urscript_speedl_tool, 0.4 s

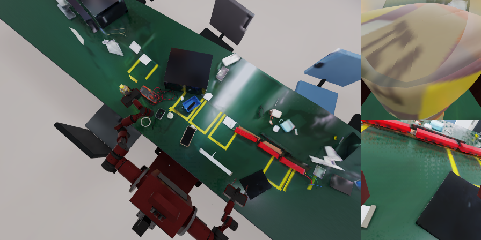R 474 1340 -245, 59 36 72, 80 -28 -52, 92. L -456 1279 499, -63 35 69, 74 1 67, 67. Camera 1472, 0 98 19, 100 0 0

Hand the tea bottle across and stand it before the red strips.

speedl(in_tool([0.000, 0.000, 0.000, 0.00, 0.00, 0.00]), a=5) # right
rq_move(1) # right
speedl(in_tool([0.005, 0.096, -0.049, -0.23, -0.18, 0.16]), a=5) # left
rq_move(183) # left
